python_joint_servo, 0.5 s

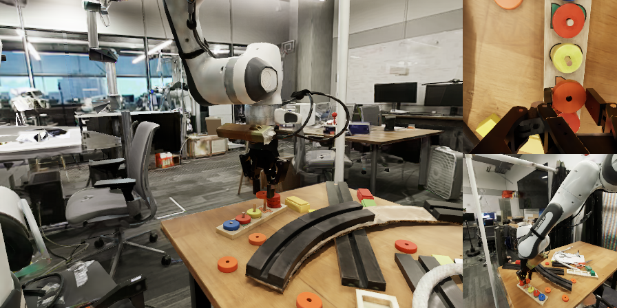R joints 16 23 0 -122 -1 145 10, 549 164 66, -2 0 -100, -12 99 0, 36. Camera 68 -301 305, 62 76 -21, 77 -64 -2
arm.servo_j([0.287, 0.395, 0.002, -2.136, -0.011, 2.530, 0.182])
arm.gripper.move(0.036)

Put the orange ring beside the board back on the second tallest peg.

arm.servo_j([0.289, 0.421, 0.001, -2.117, -0.013, 2.547, 0.188])
arm.gripper.move(0.000)
